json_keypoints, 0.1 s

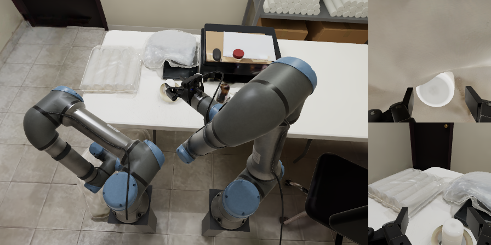R 479 61 236, 74 62 -25, 64 -77 0, 72. L 330 432 -365, 20 -4 -98, -96 17 -20, 64. Camera -181 -4 972, 52 1 -85, 5 -100 2
{"right": {"points": [390.2, -13.5, 266.9, 449.5, 96.5, 236.5, 508.9, 25.6, 236.4]}, "left": {"points": [306.3, 436.2, -247.6, 289.8, 438.9, -373.6, 370.9, 424.7, -356.5]}}

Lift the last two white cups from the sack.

{"right": {"points": [390.4, -13.4, 266.7, 449.6, 96.6, 236.3, 509.1, 25.7, 236.1]}, "left": {"points": [308.2, 436.5, -259.5, 292.4, 439.3, -385.6, 373.0, 425.4, -368.3]}}
